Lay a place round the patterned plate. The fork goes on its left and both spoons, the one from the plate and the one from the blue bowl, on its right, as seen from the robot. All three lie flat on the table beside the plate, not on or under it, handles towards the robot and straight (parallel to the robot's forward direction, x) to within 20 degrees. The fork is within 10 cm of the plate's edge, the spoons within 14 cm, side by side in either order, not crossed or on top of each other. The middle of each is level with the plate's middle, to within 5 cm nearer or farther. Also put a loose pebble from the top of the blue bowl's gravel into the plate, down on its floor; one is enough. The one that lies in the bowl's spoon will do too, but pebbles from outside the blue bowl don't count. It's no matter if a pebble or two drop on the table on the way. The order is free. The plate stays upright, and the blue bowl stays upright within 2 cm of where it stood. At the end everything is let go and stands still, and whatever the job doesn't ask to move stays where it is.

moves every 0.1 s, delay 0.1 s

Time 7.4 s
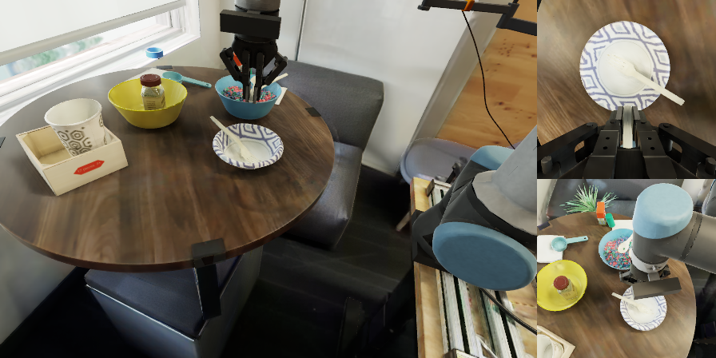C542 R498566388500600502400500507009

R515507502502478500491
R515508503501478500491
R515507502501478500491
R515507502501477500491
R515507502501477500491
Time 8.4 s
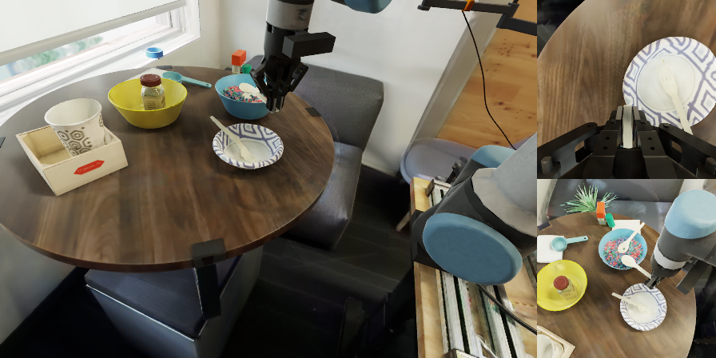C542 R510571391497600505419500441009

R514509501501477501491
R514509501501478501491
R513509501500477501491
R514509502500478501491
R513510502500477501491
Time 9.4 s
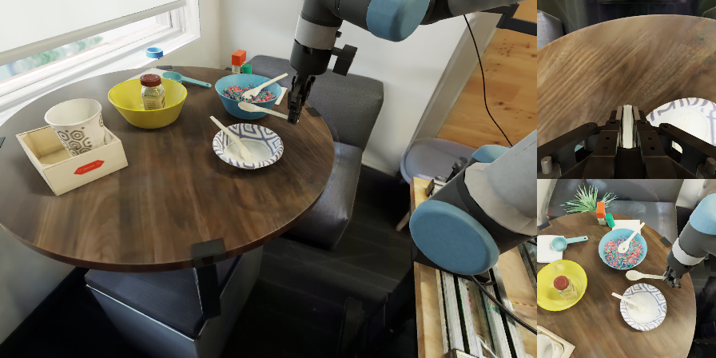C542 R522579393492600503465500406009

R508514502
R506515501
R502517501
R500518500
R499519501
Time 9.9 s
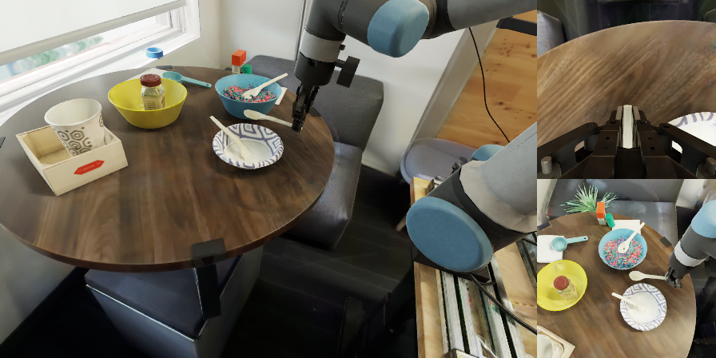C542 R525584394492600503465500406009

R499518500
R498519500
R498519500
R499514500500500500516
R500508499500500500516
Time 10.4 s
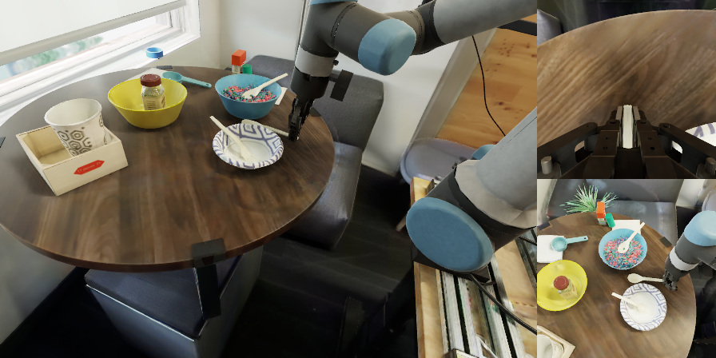C542 R524592395492600503465500406009

R501503498500500500516
R501502498499500500506
R503484496
R506467494
R490451495498506495500
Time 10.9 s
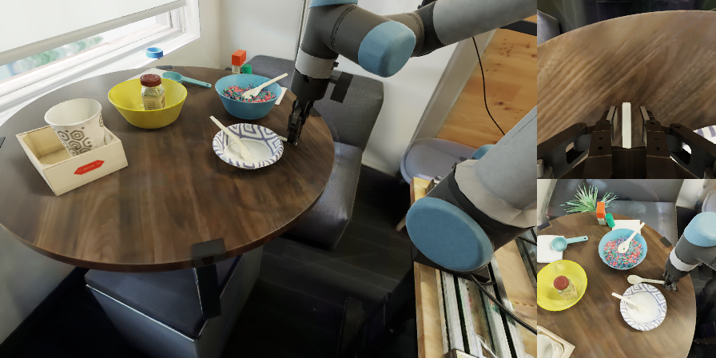C542 R524590394492600503465499406025

R473450496496513491500
R473467498497512492500
R488486499499505497500
hold
hold
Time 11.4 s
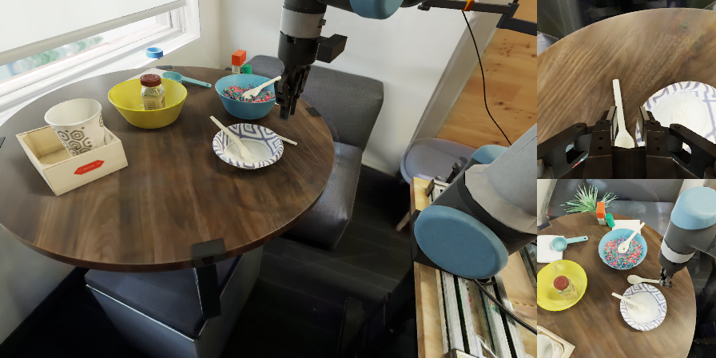C542 R518575393500600500455500411025

hold
hold
R491500501502501501500
R469499504506503505500
R440499505510506511500
R417497501512508517500
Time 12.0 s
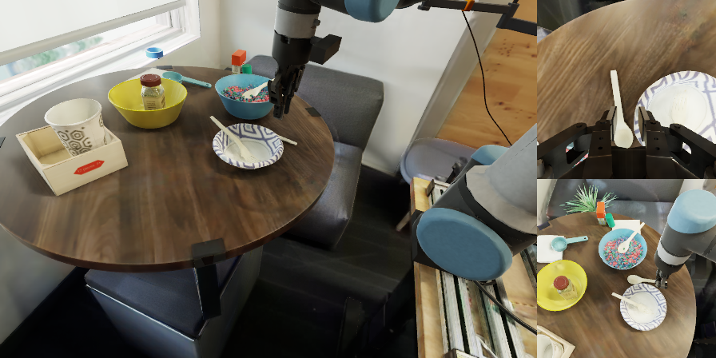C542 R511575394496600504453502412025

R410496492511509520500
R419495486509507519500
R445496487505505514500
R474498493502502507500
R493499498
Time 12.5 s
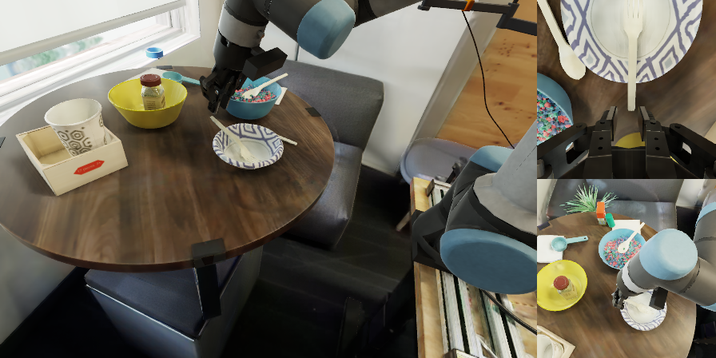C542 R479573391472594519443500418025

hold
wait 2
R500506499
R501511499
R502516499
R502517499
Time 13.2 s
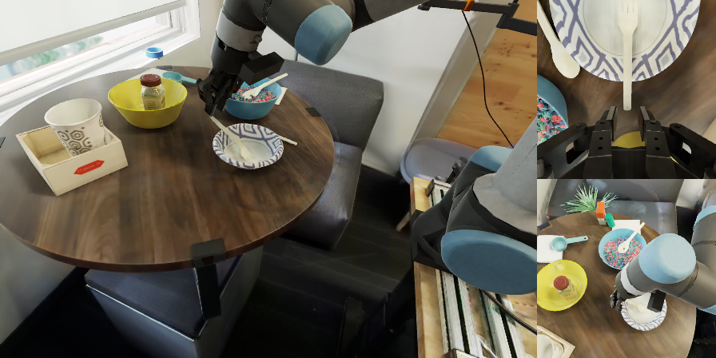C542 R478575390471594520443500418025

R500517500
R499517501
R499512501
R500508500
R501503500500500500475
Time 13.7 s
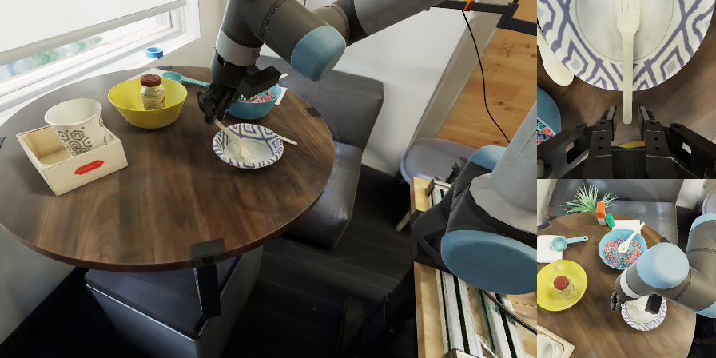C542 R477581391471594520443500418025

R501503500500500500475
R501502499500500500477
R501502499500500499492
R502490499496500493492
R502478499491500487492
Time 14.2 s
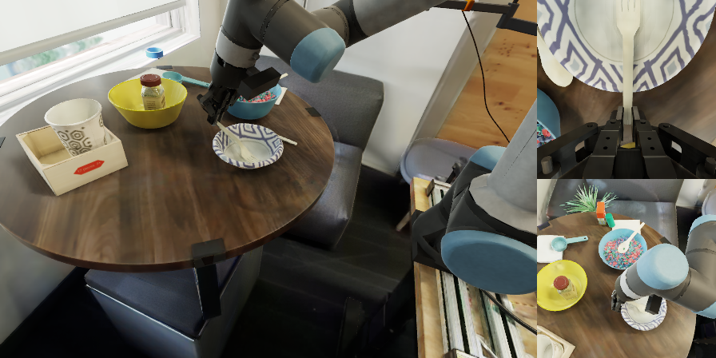C542 R478582391472594519443500418008

R510465484488503483492
R519463469488507483492
R527462455489512486492
R527462454490516489492
R517474470494535495492
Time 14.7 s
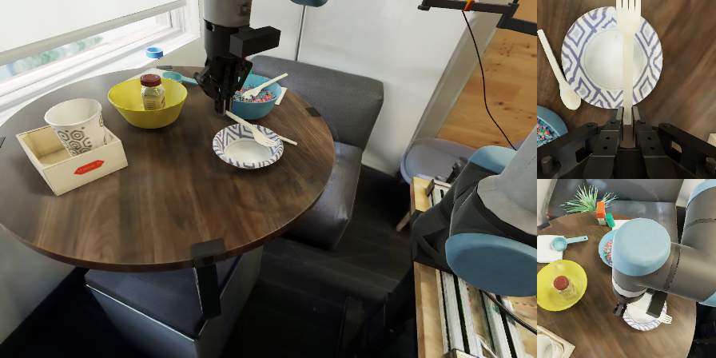C542 R485568379496600503435500424008

R506487488498552498492
R498497501501565500492
R498497500501565500492
R499497500500542501492
R499498500500518501492
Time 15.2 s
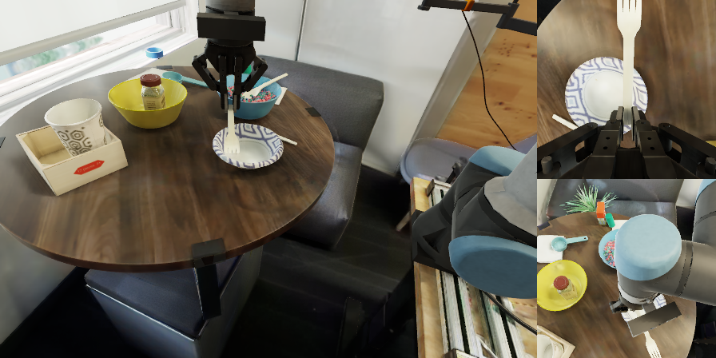C542 R488564374501600500400501495008

R499498501
hold
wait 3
R502502496500508500492
R505505492500516500492
R507508488499522500492
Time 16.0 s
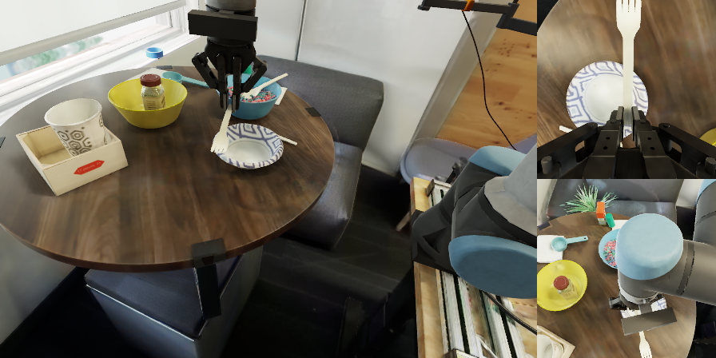C542 R488564373500600500400500508008

R507508487499522500492
R508508486499521500492
R508508486499521500492
R508508486499521501492
R508509486499522501492
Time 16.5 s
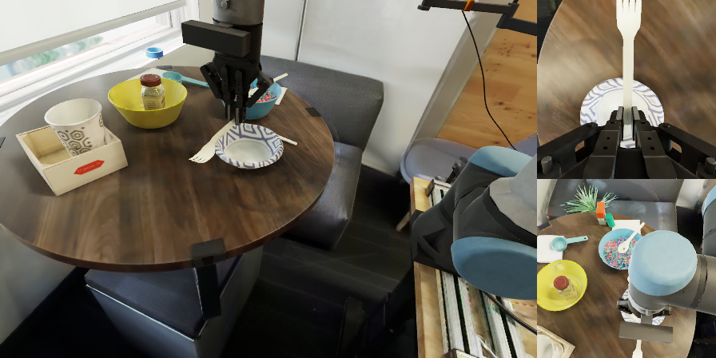C542 R491567368499600499408500540008

R508509486499522501492
R508509486499522500492
R508509486499522500492
R508509486499522501492
R508510487499522501492
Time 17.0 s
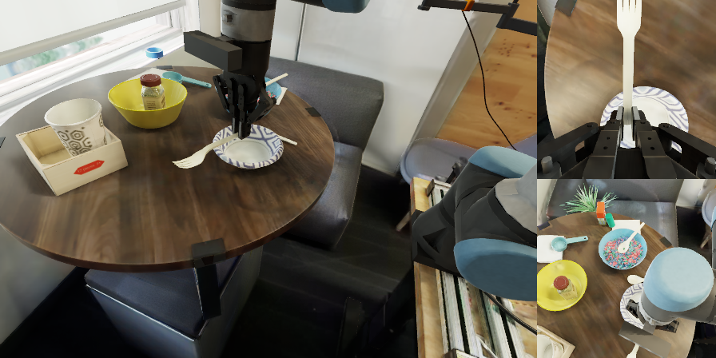C542 R494571362498600498427500569008

R508510487499521501492
R508510487499521500492
R507510487499522501492
R507511488499522501492
R507512488499522501492
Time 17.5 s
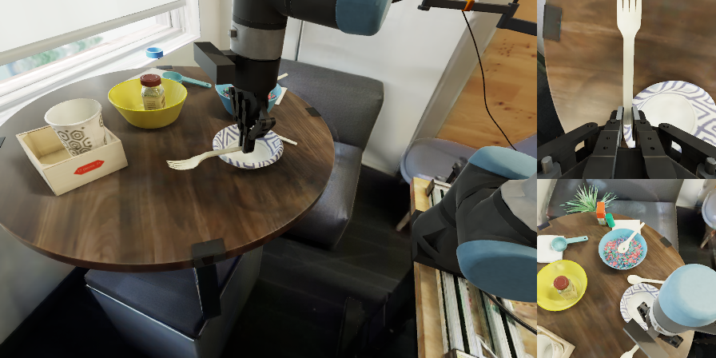C542 R497575357496600498454500589008

R507512488500521501492
R507513488500522501492
R507513489500522501492
R506514490499522501492
R506514491499521501492
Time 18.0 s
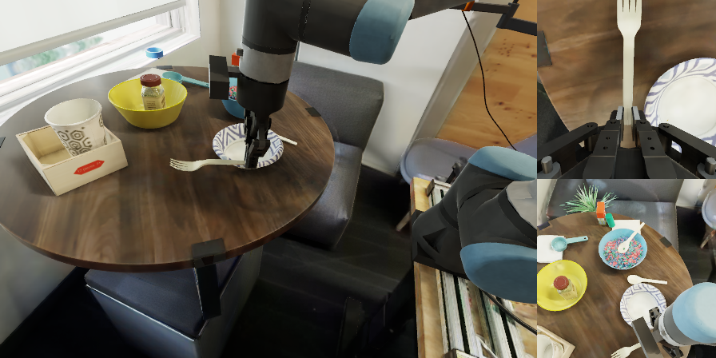C542 R500580353493600500486500599008

R506516492500521501492
R505516493500522500492
R504517494500522500492
R504517495500522500492
R504518496500521501492
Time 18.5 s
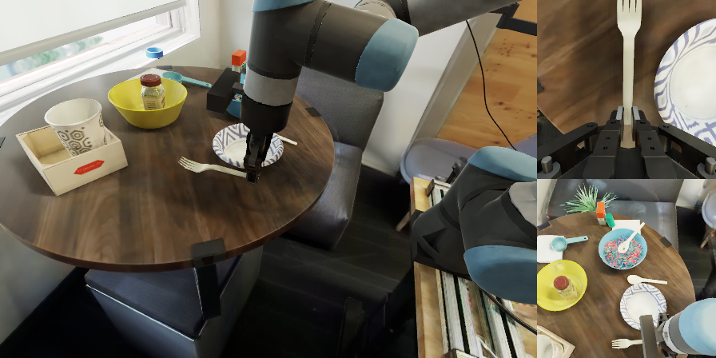C542 R501586350492600502520500598008

R503518497500514500492
R503519498500506500492
R502514498500500499514
R502508498500500500508
R502503499500500499508
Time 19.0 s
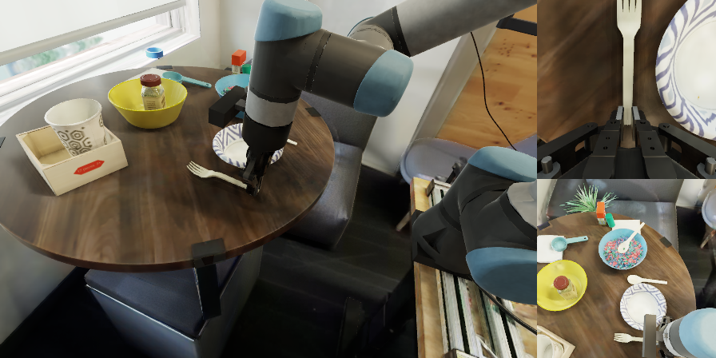C542 R502592349492600503535500594014

R502502499
R501484499
R501465499
R503450514498494496509
R506450529497487491509
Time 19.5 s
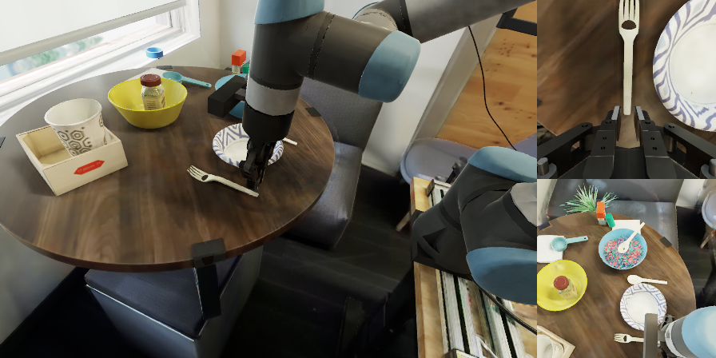C542 R502585349493600503534499594017

R507455544498480492508
R507461548499478496500
R505478532500462500500
R502490515500447500500
R500499500500435501500
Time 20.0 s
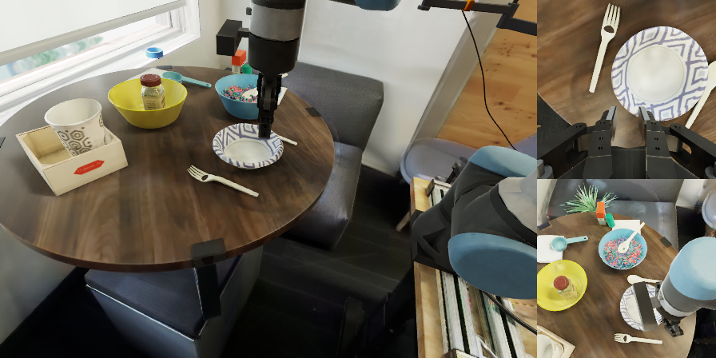C542 R505569365500600500495500600025

R500499500500435500500
R500500500500458500500
R500500500500482500500
hold
hold
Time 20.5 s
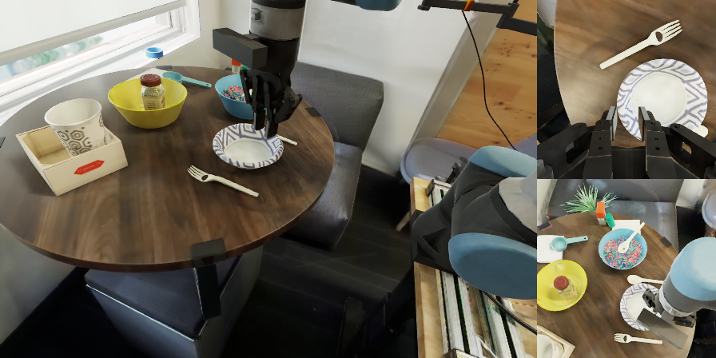C542 R505569365500600500433500575025

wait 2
R498499518502501499500
R494496566505504496500
R496494629509508492500
R499496605507506493500
R513497625508507491500
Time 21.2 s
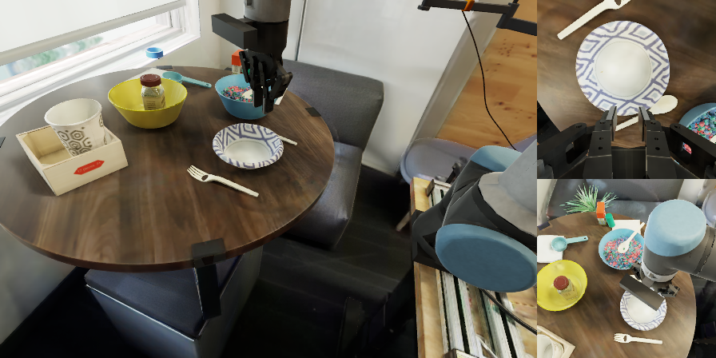C542 R504568391506600507438498578025

R530499639507508489500
R529499624506507490500
R536502600504506491500
R529502565502503494500
R525502556502504495500
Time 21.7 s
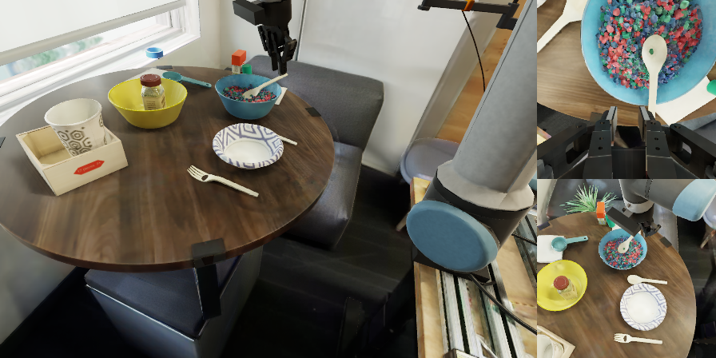C542 R515567440520597514446499584025

R507501514
hold
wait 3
R497504500
R494508499500499500500
R492511498
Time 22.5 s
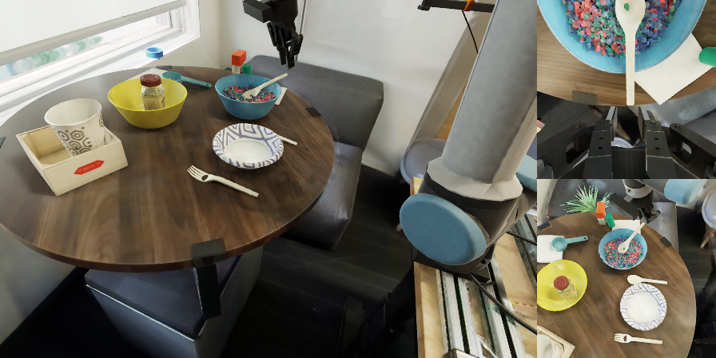C542 R518568449523596515448500585025

R492511498
R497513499
R500514501
R503515501
R503515501
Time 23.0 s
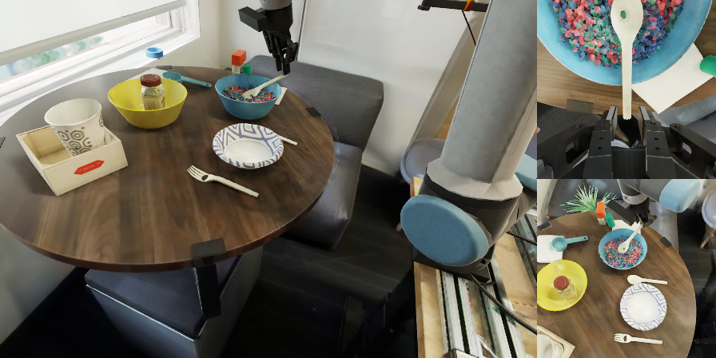C542 R516573449523596515447499585025

R503512500
R503508500
R502504500499499499475
R502503500499499499475
R501502500500499499477
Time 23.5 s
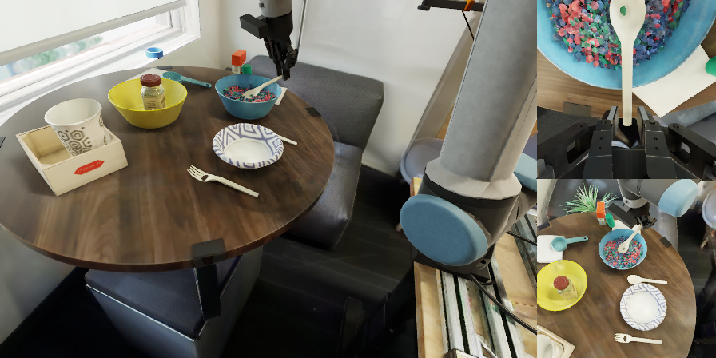C542 R517576449523596515447500584016

R501501500500500500491
R500494499497500504491
R500487499494500508491
R500477497493502511491
R500472496493503512491
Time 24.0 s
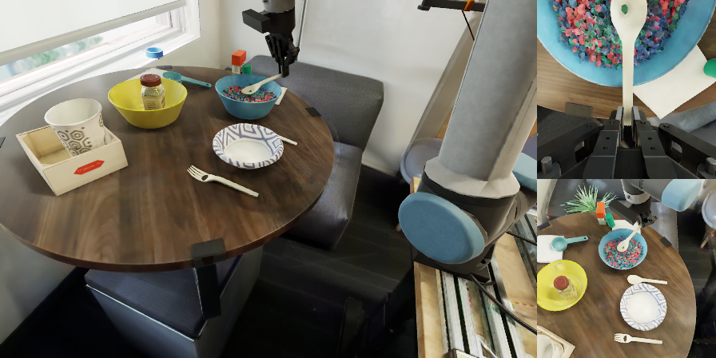C542 R517574449518598511446501584009

R500471490495507510491
R500475486496510508491
R500485489498508504491
R500492496499503502491
R500497501
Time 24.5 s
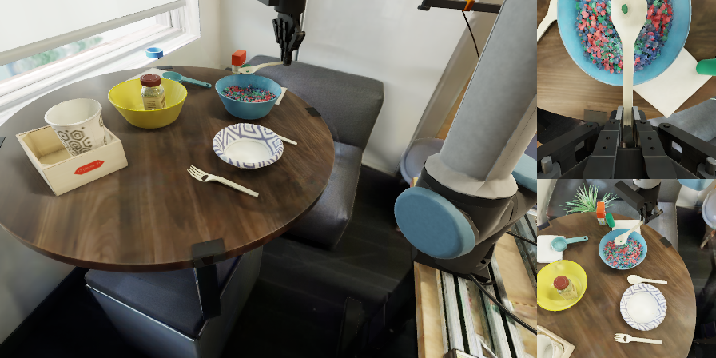C542 R517565445506600503455501589009

R500497501
R500498500
R500498500
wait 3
R498500493500501499491
R495502473500502496491
R491506445500504492491
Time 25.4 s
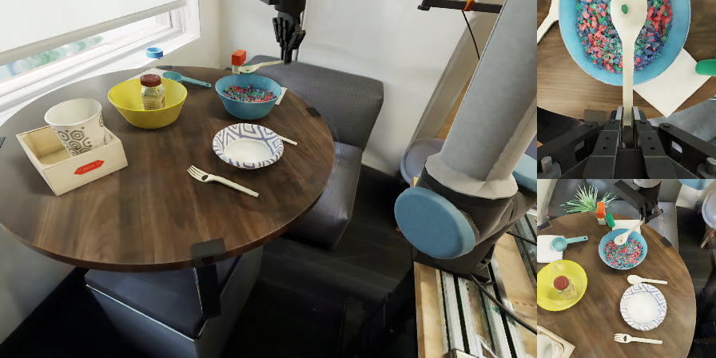C542 R517564444507600503455501590009

R492509419501506488491
R497510405503507486491
R506509401505506485491
R513509406507505486491
R518508418508504487491
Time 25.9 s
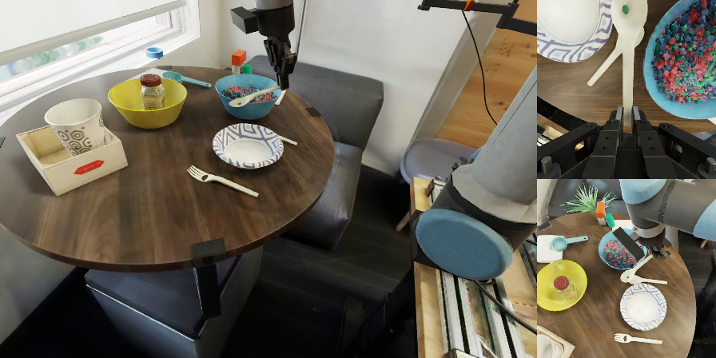C542 R515567407526597505464504593009

R518506437508503490491
R514504461506502493491
R507503482503501497491
R503502495
R502502498
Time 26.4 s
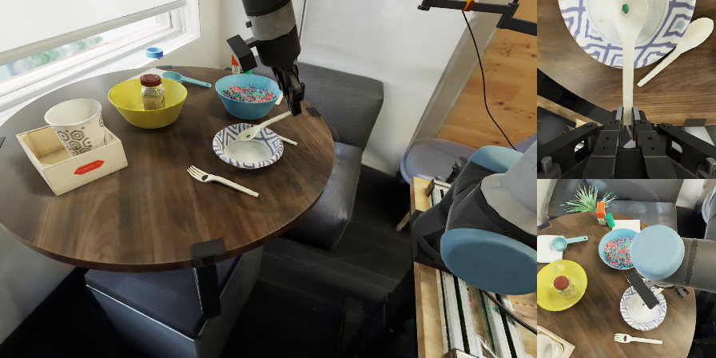C542 R520569386537592513468500595009

R502502499
R501502499
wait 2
R498498498503500492491
R494495497505500484491
R491492497508500479491
R490492498508500479491
R490492498508500479491
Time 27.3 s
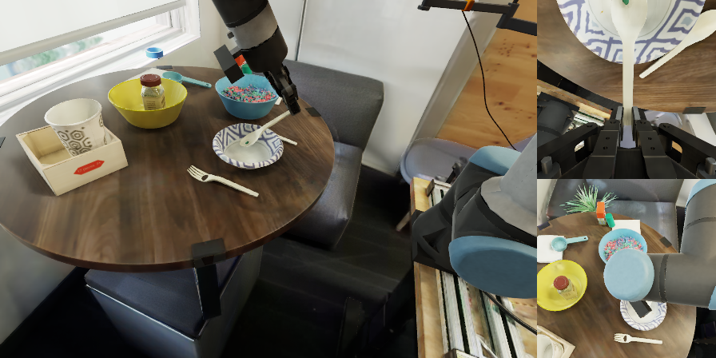C542 R519567385553583518468500595009

R489492497507500478491
R489492497507500479491
R489492497508500479491
R489492498508500479491
R489492498508500478491
